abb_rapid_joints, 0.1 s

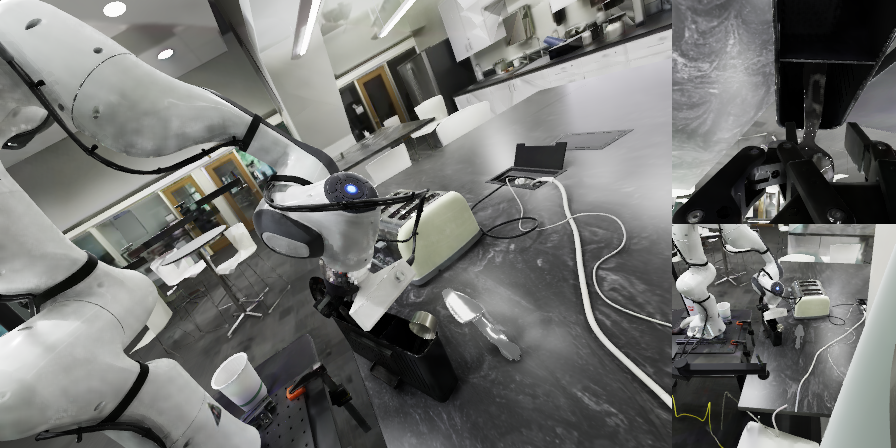R joints -12 3 9 -153 47 125 -154, 320 113 137, -25 62 -75, -93 -37 1, 42. Camera 326 -429 473, 13 94 -30, 84 -27 -48
MoveAbsJ [-11.6,3.0,9.3,-153.0,47.1,125.1,-153.8], vmax, fine, tool0;
g_MoveTo 42.2;

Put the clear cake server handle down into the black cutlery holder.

MoveAbsJ [-12.6,1.2,7.2,-150.4,41.6,123.4,-149.8], vmax, fine, tool0;
g_MoveTo 46.3;
